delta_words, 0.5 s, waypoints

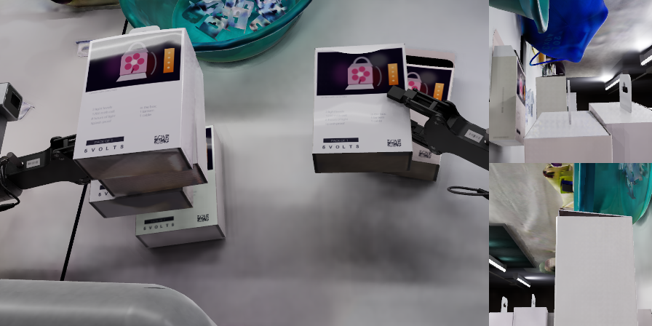R 86 632 418, -78 3 63, 3 100 -2, 48. L -287 609 382, 99 0 17, 0 -100 0, 48. Camera 751, -16 86 49, 98 18 0

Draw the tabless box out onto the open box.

R right 94 down 2 away 13 cw 13 close 42 L left 18 down 49 near 2 tipaway 0 close 43
